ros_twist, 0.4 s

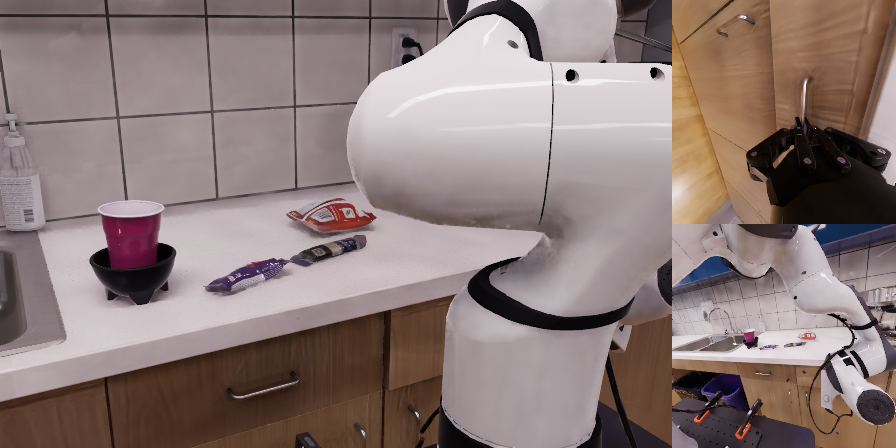R 465 -431 64, 83 2 -56, 56 0 83, 9. Camera -309 310 568, 85 -44 -29, -46 -89 0

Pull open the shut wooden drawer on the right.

twist: {linear: {x: -0.148, y: -0.003, z: 0.002}, angular: {x: -0.01, y: 0.43, z: 0.00}}
gripper: {position: 0.000}
